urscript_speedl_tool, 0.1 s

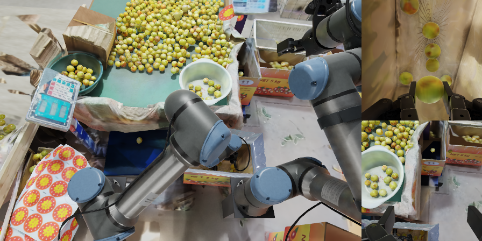R 381 498 547, -1 86 52, 100 0 1, 88. L 183 1179 406, -25 97 2, 3 3 -100, 34. Camera 1333, 2 87 50, 100 -2 0

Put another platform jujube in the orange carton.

speedl(in_tool([0.000, 0.000, 0.000, 0.00, 0.00, 0.00]), a=5) # right
rq_move(0) # right
speedl(in_tool([0.085, 0.042, 0.156, -0.17, -0.11, -0.21]), a=5) # left
rq_move(255) # left
